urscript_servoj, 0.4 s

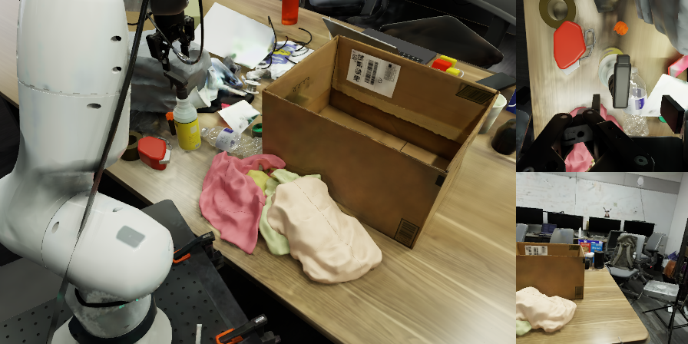R joints 35 23 27 -103 -12 122 132, 333 547 282, 0 0 -100, 91 41 0, 65. Camera 41 -386 845, 35 61 -71, 87 -50 0
servoj([0.6076, 0.3982, 0.4671, -1.7924, -0.2134, 2.1251, 2.2971])
rq_move(66)

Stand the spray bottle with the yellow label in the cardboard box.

servoj([0.6072, 0.4395, 0.4543, -1.8693, -0.2617, 2.2426, 2.3449])
rq_move(64)
